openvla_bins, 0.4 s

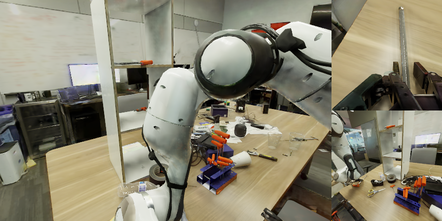R -196 486 516, -58 58 57, 54 -26 80, 23. Camera 627, -1 -96 -29

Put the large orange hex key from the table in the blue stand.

127 128 128 128 128 128 70
